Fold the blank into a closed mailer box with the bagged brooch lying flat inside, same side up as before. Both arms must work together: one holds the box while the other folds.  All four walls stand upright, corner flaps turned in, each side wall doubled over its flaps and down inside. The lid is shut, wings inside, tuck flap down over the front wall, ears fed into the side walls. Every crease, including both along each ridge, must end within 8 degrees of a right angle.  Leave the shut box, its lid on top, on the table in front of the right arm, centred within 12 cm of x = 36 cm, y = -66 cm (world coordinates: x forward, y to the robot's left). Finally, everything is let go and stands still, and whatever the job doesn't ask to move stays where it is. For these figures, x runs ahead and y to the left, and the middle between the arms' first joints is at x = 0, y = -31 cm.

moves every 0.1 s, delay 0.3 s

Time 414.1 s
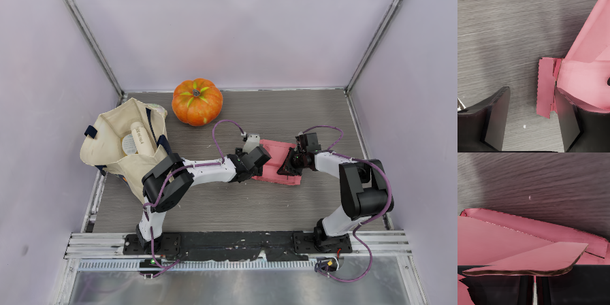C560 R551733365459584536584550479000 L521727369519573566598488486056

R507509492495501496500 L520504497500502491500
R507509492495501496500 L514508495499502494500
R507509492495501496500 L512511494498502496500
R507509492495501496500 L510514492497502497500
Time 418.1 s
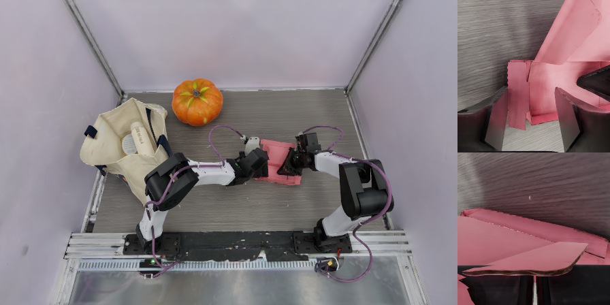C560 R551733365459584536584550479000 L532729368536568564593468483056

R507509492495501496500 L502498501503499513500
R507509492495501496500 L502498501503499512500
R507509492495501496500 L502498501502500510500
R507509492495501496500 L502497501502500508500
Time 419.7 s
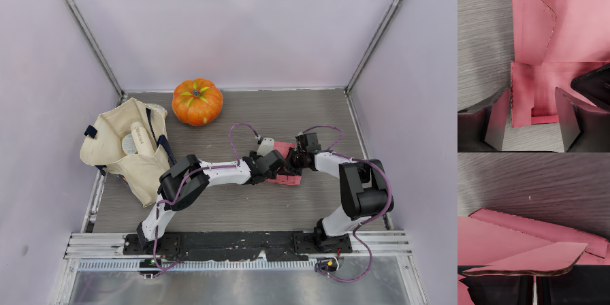C560 R551733365459584536584550479000 L536729367522572566597487482057

R507509492495501496500 L501498501
R507509492495501496500 L501498501
R507509492495501496500 L501498501
R507509492495501496500 L501498501
R507509492495501496500 L501498501
R507509492495501496500 L501498501
R507509492495501496500 L501498501
R507509492495501496500 L501498501
R507509492495501496500 L501498501
R507509492495501496500 L501498501
R507509492495501496500
R507509492495501496500
R507509492495501496500
R507509492495501496500 L498498501
R507509492495501496500 L495497501
R507509492495501496500 L494497502
R507509492495501496500 L494495501
R507510492495501496500 L495494499
R507509492495501496500 L496494499
R507509492495501496500 L496494499
R507509492495501496500 L496494499
R507509492495501496500 L496494499
R507509492495501496500 L496494499
R507510491495501496500 L496495499
R507509492495501496500 L496496499
R507509492495501496500 L495501498
R507509492495501496500 L495507498
R507509492495501496500 L495510498
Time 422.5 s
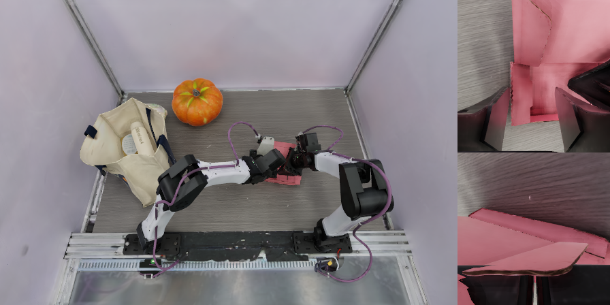C560 R551733365459584536584550479000 L536726367524570567597485481057

R507509492495501496500 L497508499
R507509492495501496500 L498506499
R507509492495501496500 L498506499
R507509492495501496500 L498506500
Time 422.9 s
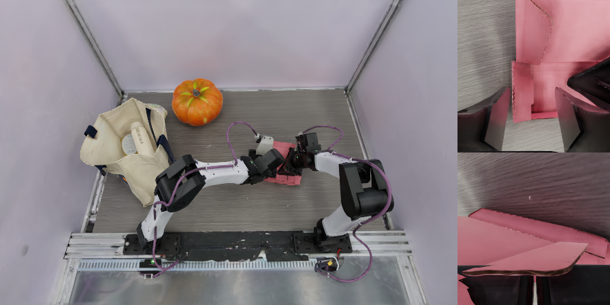C560 R551733365459584536584550479000 L536726367524570567597485481057

R507509492495501496500 L498505500
R507509492495501496500 L498505500
R507509492495501496500 L499505499
R507509492495501496500 L499505499
R507509492495501496500 L499505499
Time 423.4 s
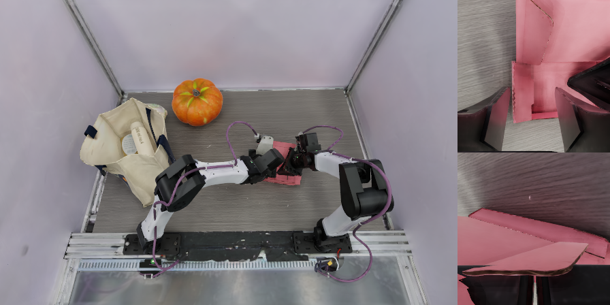C560 R551733365459584536584550479000 L536726367524571567597485481057

R507509492495501496500 L499504499
R507510492495501496500 L499504499
R507509492495501496500 L499504499
R507509492495501496500 L500504499
R507509492495501496500 L500502499
R507510492495501496500
R507509492495501496500
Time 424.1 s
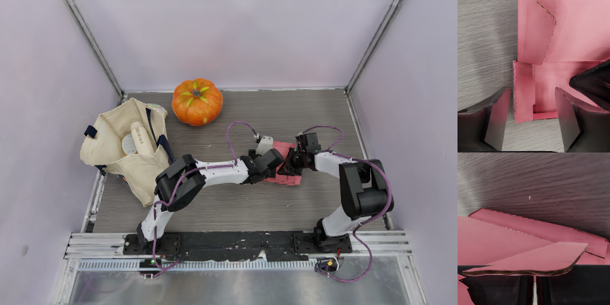C560 R551733365459584536584550479000 L535727367523571566597486481057

R507509492495501496500 L501498500
R507509492495501496500 L501498500
R507509492495501496500 L501492500
R507509492495501496500 L501486500
R507509492495501496500 L501481500501500501500
R507509492495501496500 L502475501502500502500
R507509492495501496500 L505474503
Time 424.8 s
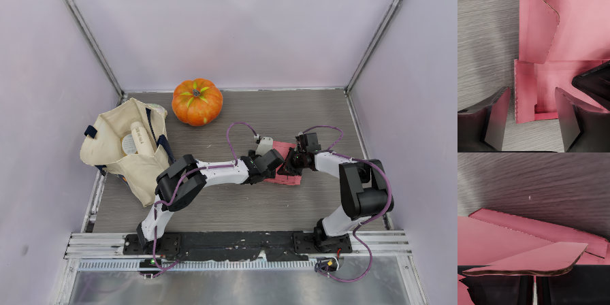C560 R551733365459584536584550479000 L535728367522572566597487482057

R507510492495501496500 L505478503503500500500
R507509492495501496500 L503483502503500500500
R507509492495501496500 L502486502503500499500
R507509492495501496500 L503485503503499499500
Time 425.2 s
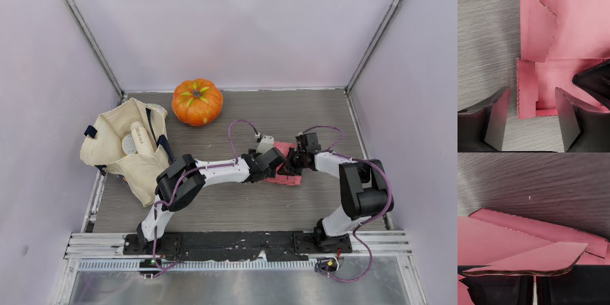C560 R551733365459584536584550479000 L534726367520573565598489481057

R507509492495501496500 L504484503504499498500
R507509492495501496500 L504485503504499498500
R507509492495501496500 L503487503503499498500
R507509492495501496500 L502489503502499498500
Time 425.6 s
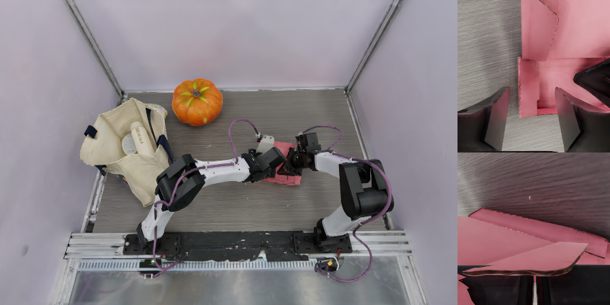C560 R551733365459584536584550479000 L534725367519574564598491481057

R507509492495501496500 L503490501
R507510492495501496500 L502492500
R507509492495501496500 L501494499
R507509492495501496500 L500496499
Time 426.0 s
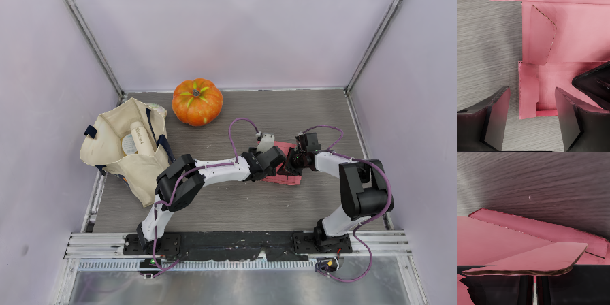C560 R551733365459584536584550479000 L534724368519573566598491482057

R507509492495501496500
R507509492495501496500
R507509492495501496500 L500502499
R507509492495501496500 L500503499
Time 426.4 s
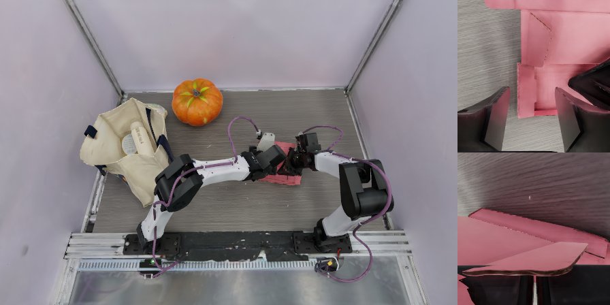C560 R551733365459584536584550479000 L535722368520572567598490482057

R507509492495501496500 L500503499
R507509492495501496500 L500503499
R507509492495501496500 L500503499
R507509492495501496500 L500502499
R507509492495501496500 L500502499
R507509492495501496500 L500502500
R507509492495501496500 L500502500
R507510492495501496500 L500502500
R507509492495501496500 L496502500500500502460
R507509492495501496500 L493502501500500504460
R507509492495501496500 L491502501501500506467
R507509492495501496500 L490502502501500507495
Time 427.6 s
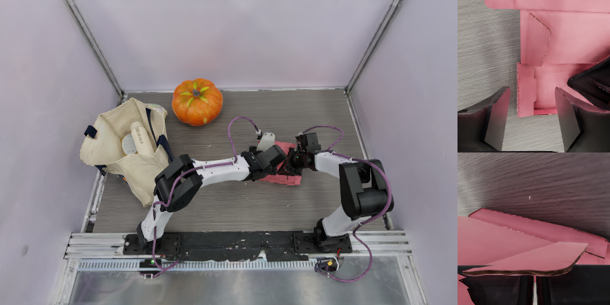C560 R551733365459584536584550479000 L535721368520572567598490482052

R507509492495501496500 L490502503502500507500
R507509492495501496500 L491502504502501507500
R507509492495501496500 L494503504502501505500
R507509492495501496500 L495504504502501504500
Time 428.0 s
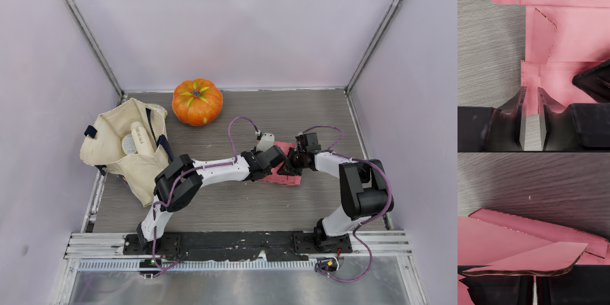C560 R551733365459584536584550479000 L533722367517573567598493483014

R507509492495501496500 L496505504502501503500
R507509492495501496500 L497507504502500503500
R507509492495501496500 L497507504502500503500
R507509492495501496500 L497507503501500503500
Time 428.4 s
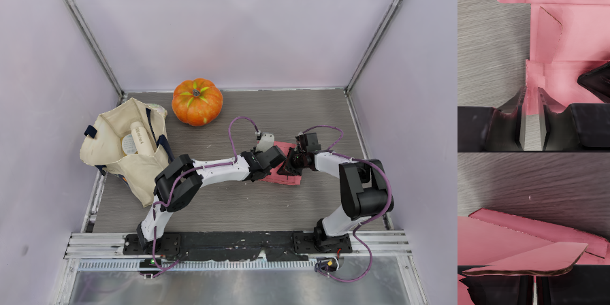C560 R551733365459584536584550479000 L532722368516573567598495482014

R507509492495501496500 L497507503
R507509492495501496500 L498507503
R507509492495501496500 L498507503
R507509492495501496500 L498507503
